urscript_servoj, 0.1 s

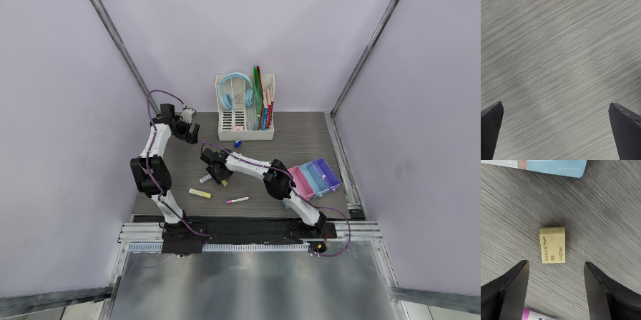R joints 60 138 121 -58 6 19, 256 127 46, 22 18 -96, 65 -76 0, 47. L joints 5 106 94 -46 20 29, 448 300 164, 51 -31 -80, -50 -87 2, 88. Camera -167 10 966, 50 2 -86, 0 -100 -3
servoj([1.0519, 2.4049, 2.1162, -1.0037, 0.1090, 0.3232]) # right
rq_move(118) # right
servoj([0.0891, 1.8515, 1.6408, -0.8087, 0.3525, 0.5001]) # left
rq_move(0) # left

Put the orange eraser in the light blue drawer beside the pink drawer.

servoj([1.0509, 2.4281, 2.1179, -0.9765, 0.0964, 0.2910]) # right
rq_move(119) # right
